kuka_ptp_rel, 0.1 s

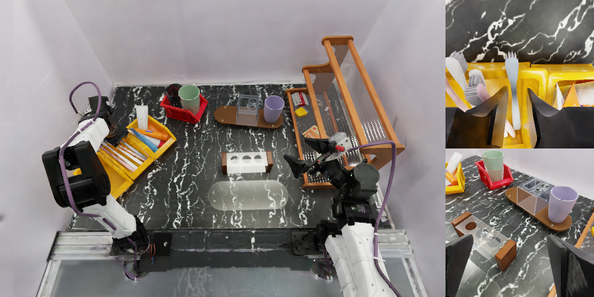R joints -5 27 16 15 -43 3, 244 -212 227, 79 61 5, 61 -79 0, 90. L joints 17 100 69 -28 -12 -37, 387 438 78, 42 35 -84, 80 -57 17, 19. Camera -123 11 849, 51 2 -86, 0 -100 -2

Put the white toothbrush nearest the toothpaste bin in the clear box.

R: GRIP(90.2)
L: GRIP(15.0)
